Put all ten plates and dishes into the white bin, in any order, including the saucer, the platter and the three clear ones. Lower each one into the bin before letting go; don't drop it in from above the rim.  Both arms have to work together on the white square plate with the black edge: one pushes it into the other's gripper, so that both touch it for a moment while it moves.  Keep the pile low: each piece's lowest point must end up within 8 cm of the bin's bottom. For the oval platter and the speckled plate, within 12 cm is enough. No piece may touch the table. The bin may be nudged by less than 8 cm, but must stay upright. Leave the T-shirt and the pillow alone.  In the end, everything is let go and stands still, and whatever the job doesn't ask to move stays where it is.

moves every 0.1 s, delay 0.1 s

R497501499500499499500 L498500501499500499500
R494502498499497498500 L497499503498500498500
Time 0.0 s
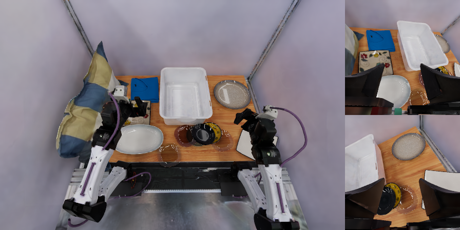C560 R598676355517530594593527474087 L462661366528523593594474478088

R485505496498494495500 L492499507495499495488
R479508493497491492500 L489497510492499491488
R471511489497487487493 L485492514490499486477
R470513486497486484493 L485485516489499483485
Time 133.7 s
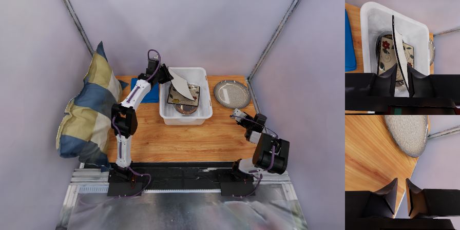C560 R624725383502550587552425542022 L502687431545552573579439496019

R505499499501502496500 L496579491483501514500
R505501498500502497500 L496580491482501514500
R504501498 L496579490482501513500
R502502498 L498573488482502511500
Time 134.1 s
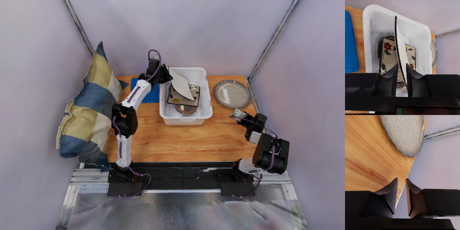C560 R625724383505548588549423540022 L501691433541554573582443497017

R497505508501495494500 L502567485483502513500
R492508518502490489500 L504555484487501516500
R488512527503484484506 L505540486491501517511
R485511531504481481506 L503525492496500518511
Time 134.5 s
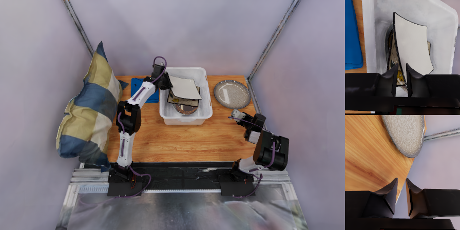C560 R624728386503549587541420543024 L504710429535569564589454501019

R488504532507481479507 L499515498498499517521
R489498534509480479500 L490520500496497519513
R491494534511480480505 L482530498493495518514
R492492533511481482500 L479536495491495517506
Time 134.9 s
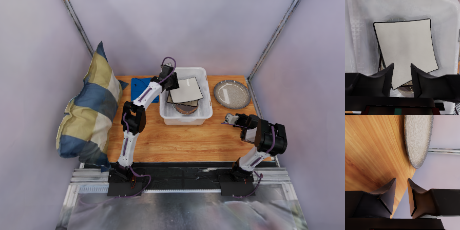C560 R621735390498549587522415548031 L510707430532567567592461495040

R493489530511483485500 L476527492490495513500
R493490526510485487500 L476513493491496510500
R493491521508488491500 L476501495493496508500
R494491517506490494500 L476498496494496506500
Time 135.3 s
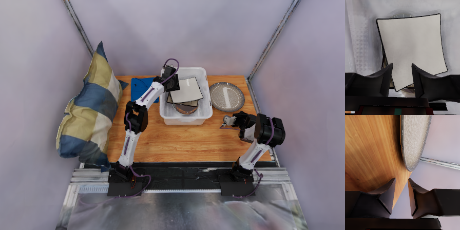C560 R620736395493544589503411545033 L509710429526571565595468497044

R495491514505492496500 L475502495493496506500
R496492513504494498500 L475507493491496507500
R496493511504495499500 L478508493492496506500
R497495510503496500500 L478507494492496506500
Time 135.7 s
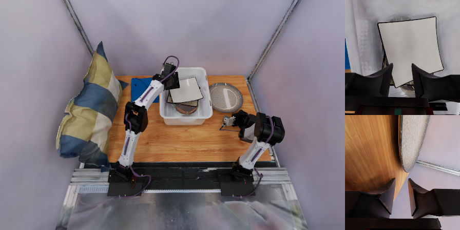C560 R620735397491542590496409542033 L509705429526571566595469496044

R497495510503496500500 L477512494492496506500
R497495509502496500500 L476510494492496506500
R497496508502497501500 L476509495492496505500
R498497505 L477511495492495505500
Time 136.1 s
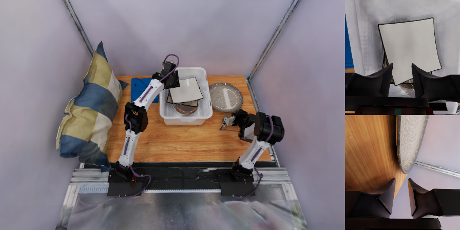C560 R619734399490541591495409540033 L509703429526571565595469496044

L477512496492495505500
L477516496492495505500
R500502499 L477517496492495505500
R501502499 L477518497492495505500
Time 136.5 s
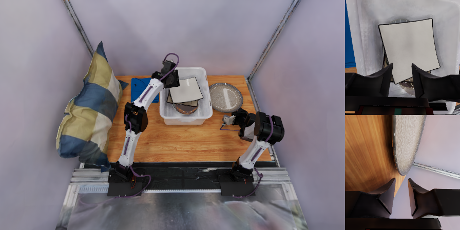C560 R618734400488540591494408539033 L508701429526571566595469496044

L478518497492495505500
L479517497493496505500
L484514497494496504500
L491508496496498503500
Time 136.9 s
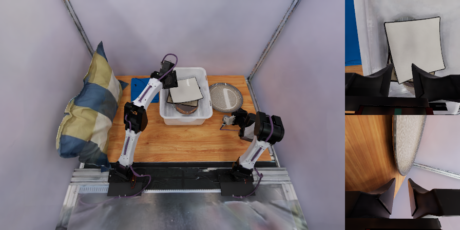C560 R618734400488540591495408539033 L504705429522574563596472500044

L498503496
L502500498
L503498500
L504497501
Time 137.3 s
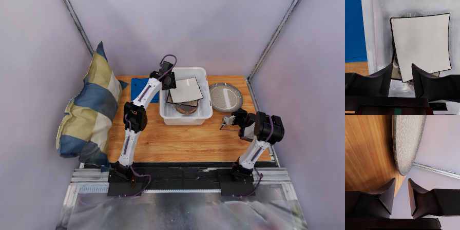C560 R618734400488540591495408539033 L502706428519577561597475502044

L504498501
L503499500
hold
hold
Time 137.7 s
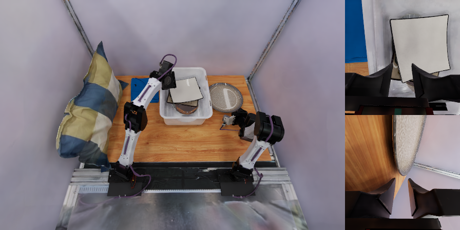C560 R618734400488540591495408539033 L502706428519577561597474502044

hold
R493502494500497500500 L500496500503500499500
R486504488500494500500 L499492499505500498500
R476507483500490500500 L497481494509501496500
R467509479500487500500 L494463489514501494500
R466507483502487499500 L495437487521501491500
R465505489503487499500 L496422487525501490500
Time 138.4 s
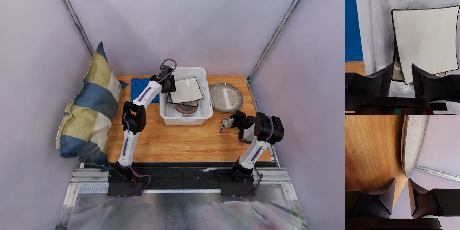C560 R614736396482540590494408540033 L501711424519577561597474502044

R472505498502490499500 L499422489527502490500
R480506504500492499500 L499430489526502491500
R485505510499495500500 L499441487523502492500
R488505515498496500500 L500446485522502493500
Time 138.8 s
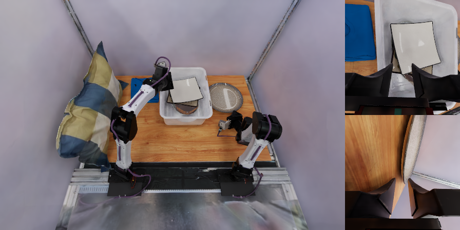C560 R608736396475537589490407536033 L498692420525560576594467495044

R489505519498497500500 L500453488519502494500
R491505519 L500458490516502495500
R494506517497500500500 L501466495513502496500
R496506514497502500500 L501476497509501498500
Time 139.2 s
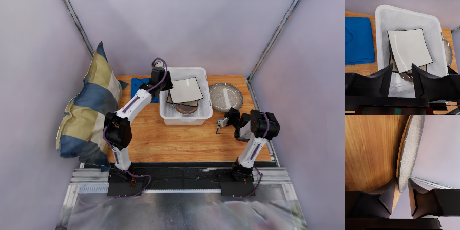C560 R604736402472536589489407535033 L498685417528550582593464490044

R498506511497502500500 L501484496506501499500
R499506508497502500500 L501486496505501499500
R501504504497502500466 L501487495505501499500
R501502502497502500466 L501487495505501499500
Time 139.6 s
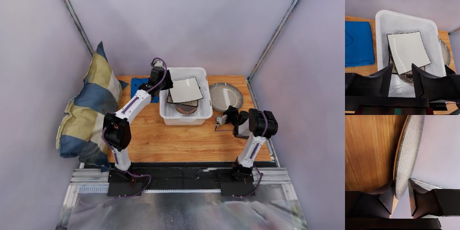C560 R603736406472537588489407536028 L498683417528548583593464489044

R501501500498502500477 L501487495504501499500
R501495503501501499495 L500487497504501499500
R501490502501501499495 L500490499
R501485503501501499495 L500497500
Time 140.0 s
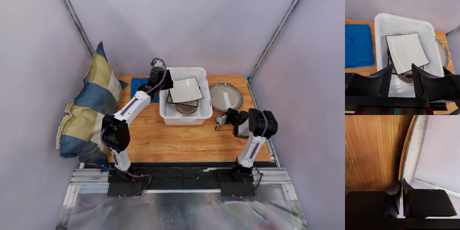C560 R603738406472539587490408538005 L499680416529544585592464487044

R501472502 L500504500
R502460502 L500507500
R506451502502502499495 L500507500
R510444504504502500495 L500505500
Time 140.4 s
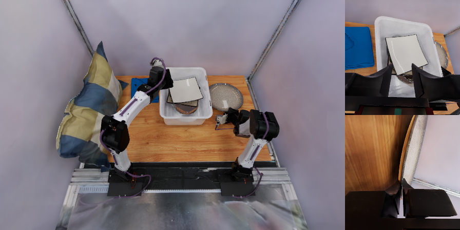C560 R603735405472543586491410542005 L499678416530543585592463486044

R515438507508503499495 L500505500
R517430511511502499495 L500505500
R520423513514502499495 L500504500
R516427516516501498495 L500504501
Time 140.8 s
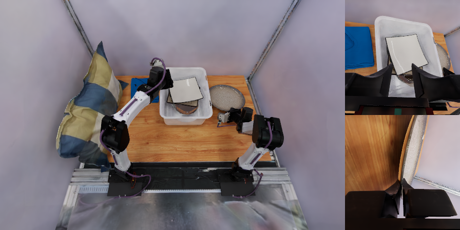C560 R605731402473550582495414550005 L499679416530543585592464486044

R510431518518500497495 L500503501
R508423521521498496495 L500504501
R506424522522497495495 L500503501
R506425522522497495495 L500503501
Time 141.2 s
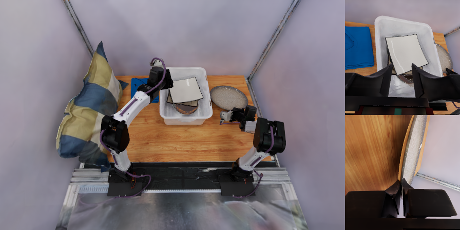C560 R608728400474553581500416555005 L499679416530543585592464486044

R505428523524497494495 L500503501
R504429524524496493495 L500503501
R503429525525496493495 L500503501
R503429525525496493495 L500503500
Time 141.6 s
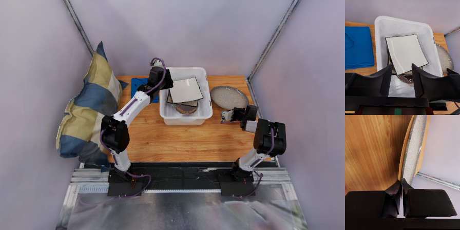C560 R608727400474554580501417556005 L499679416530543585592464486044

R503431524525496493495 L500502500
R504423523524497493495
R503429522523497493494
R504428521521497494494
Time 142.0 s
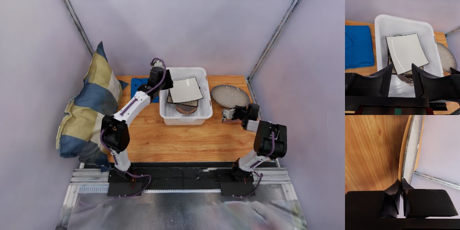C560 R609721401474551582501415552006 L499680416529544585592464487044

R503439518519497495494
R502449513515497495494
R500456510512497496494
R499459509511497496494
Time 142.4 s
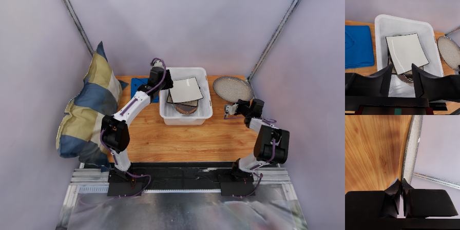C560 R610709403473544586499411546006 L499680416529544585592464487044

R499458511512497495494
R500457512513498495494
R501458513514498494494
R500457513515498494494
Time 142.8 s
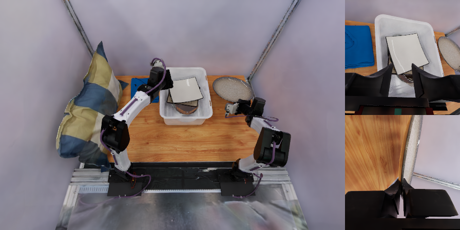C560 R609707403472546584500412548006 L499680416529544585592464487044

R500457514515498494494
R499456514515497494494
R499456514515497494494
R499458514515497494494
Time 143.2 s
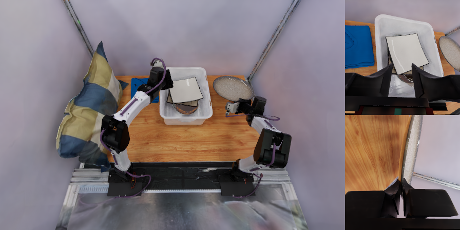C560 R609705403472546584500413549006 L499680416529544585592464487044

R499461514516497494494
R499463514515497494494
R500465514515497494494
R500465514515498493494
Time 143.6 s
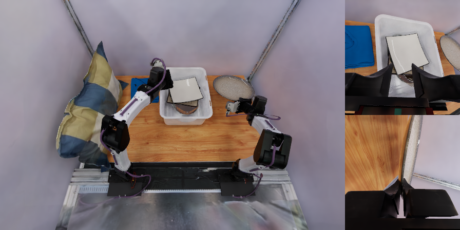C560 R609704403472546584500412548006 L499680416529544585592464487044

R500465514515498493494
R500467513515498494494
R502470512514499494494
R502474511512499495494
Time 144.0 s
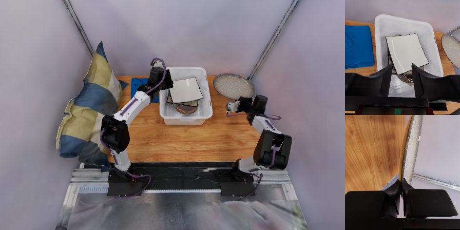C560 R609701404472544585498411545006 L499680416529544585592464487044

R502479509510500496494
R502483507508500497494
R502486506507500498494
R501487506507500498494
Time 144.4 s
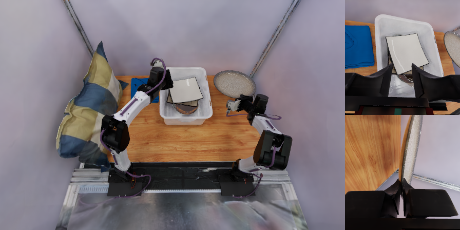C560 R609699405472541587496409542006 L499680416529544585592464487044

R502487506507500498494
R502487506507500498494
R502487506507500498494
R502487506507500498494
R502487506507500498494
R502487506507500498494
R502487506507500498494
R501487506507500498494
R499483505508500499494
R496478504508500499494
R486469502510500499494
R477461499511500499494
R468457498512499499494
R464460496510500498494
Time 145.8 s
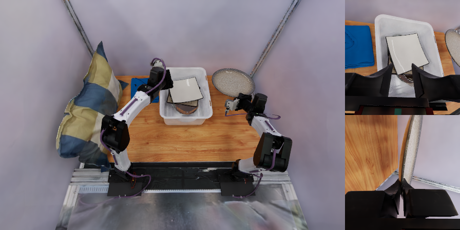C560 R604693405470537588495408538006 L499680416529544585592464487044

R465471497507501498494
R467483498504503498494
R469491499501503497494
R471495500501504496494
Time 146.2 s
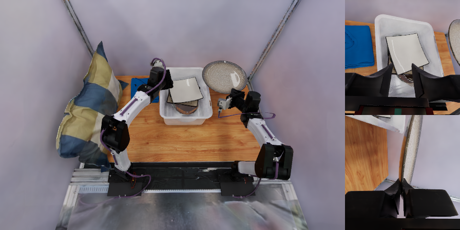C560 R588683403462531587490405529006 L499680416529544585592464487044

R472494502501505495494
R472490504503505495494
R471486506505505495494
R471483509506505495494
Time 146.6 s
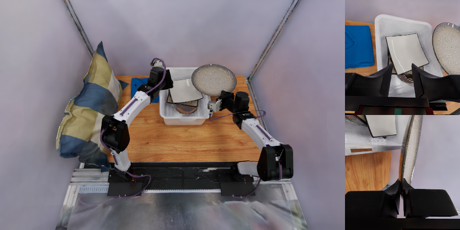C560 R572687400458537583483407533006 L499680416529544585592464487044

R471482512507505495494
R470484515507505495494
R470490518506505495494
R469497519504505494494
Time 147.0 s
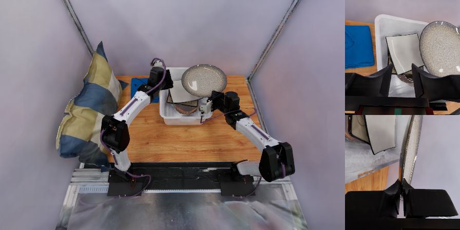C560 R560684399454537581478407530006 L499680416529544585592464487044

R470503519504506494494
R471504519504506494494
R472506519503507495494
R472505521503508496494
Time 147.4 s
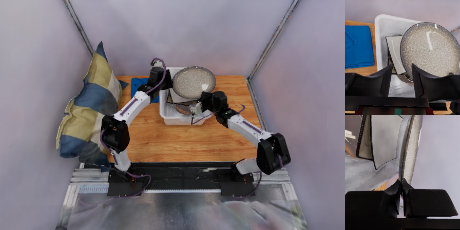C560 R546689400452542577471410531006 L499680416529544585592464487044

R474508522502510498494
R476512522501512499494
R483520521498515501494
R488526521495519503494
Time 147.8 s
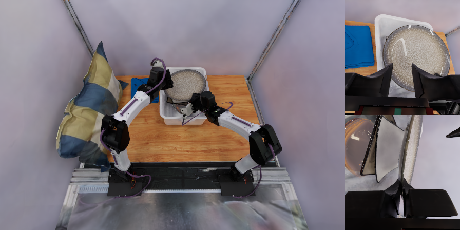C560 R533694401451547573467412534006 L499680416529544585592464487044

R497528520494521504494
R498535516491520504494
R501536511490516501494
R504537508490513498495
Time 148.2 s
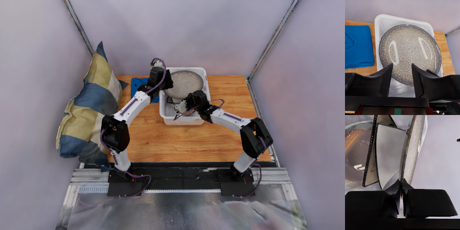C560 R529699406457549576476413542006 L499680416529544585592464487044

R507537505489510495508
R508538502489508492500
R509541501487507490514
R510545500486506489506
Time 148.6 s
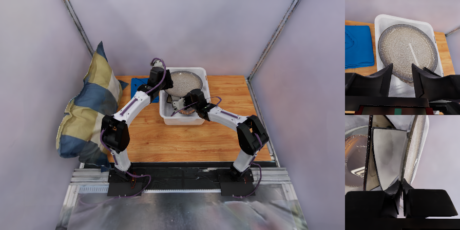C560 R527699408458549576482413546008 L499680416529544585592464487044

R511551499484506487512
R513559496482505485500
R512556496483505486514
R515560493481505486510
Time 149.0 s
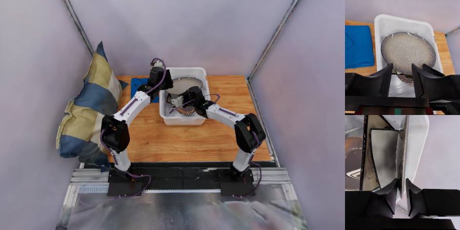C560 R526699411459551576482414548023 L499680416529544585592464487044

R517565491480506486511
R518569490480506485500
R518566487481506486500
R520562485482506487500
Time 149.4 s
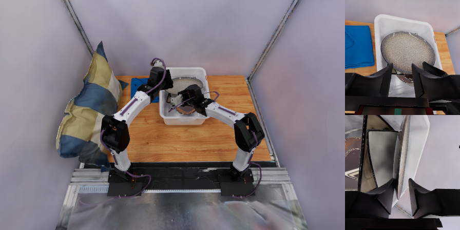C560 R525699411459554574480416551036 L499680416529544585592464487044

R523552480483506487500
R525545475484506488500
R527538469484507488500
R530530463485507488500
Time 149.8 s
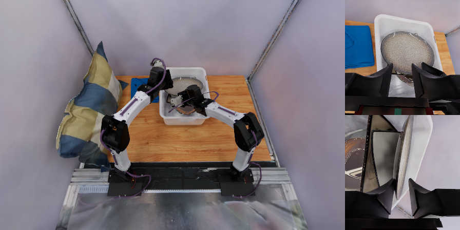C560 R525700411459556573479417552036 L499680416529544585592464487044

R533520458486507488500
R535515457487507488500
R538515458487508487500
R541520460486509486500
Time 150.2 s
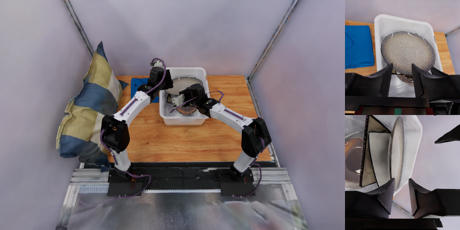C560 R526683405454547576484412545036 L499680416529544585592464487044

R544537460481509483500
R541564467476510480500
R536583473473510478500
R532593479472510478500
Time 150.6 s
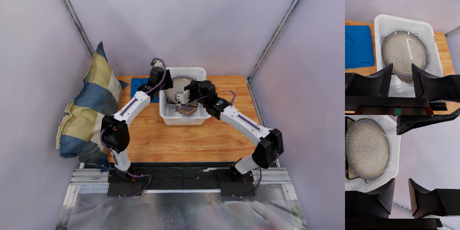C560 R529668400452538579489408537036 L499680416529544585592464487044

R530596481472509478500
R529595482472509478500
R529595482472509478500
R528591482473509479500
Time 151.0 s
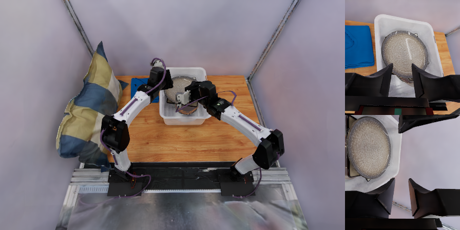C560 R531670399454540579488409539036 L499680416529544585592464487044

R525582483475508481500
R526551477480506485500
R527514472487503490500
R527484469493501495500
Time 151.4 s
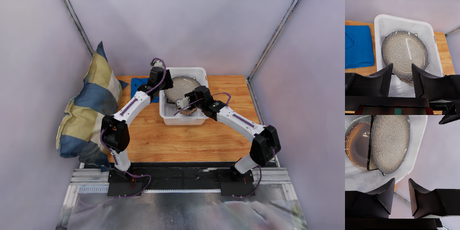C560 R535688397465557574480418554036 L499680416529544585592464487044

R527467467497500497500
R528458466499500498500
R527460468499499498500
R526464470498499497500
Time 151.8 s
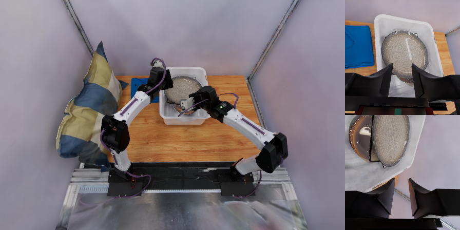C560 R540679391465556575480417553036 L499680416529544585592464487044

R521470475497499497500
R518475479497499497500
R515485483497499496500
R513493486496499496500
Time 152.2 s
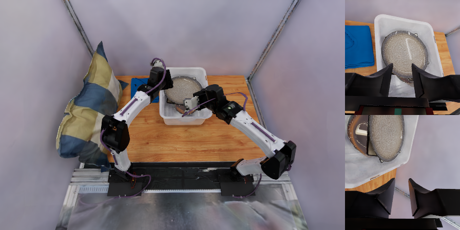C560 R544671387465554576482416551036 L499680416529544585592464487044

R511496488496499496500
R511495489497499496500
R510494489497499496500
R510494490497499496500
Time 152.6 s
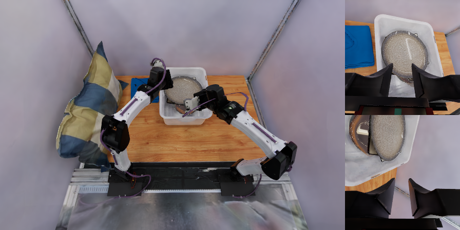C560 R544671386465555576481417552036 L499680416529544585592464487044

R510494490497499497500
R508496492498499498500
R505502493497499498500
R501507496497498498500
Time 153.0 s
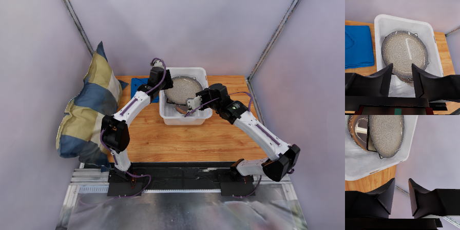C560 R547667385466555576480417552036 L499680416529544585592464487044

R499508498497499498500
R498506500
R497504501
R497503502
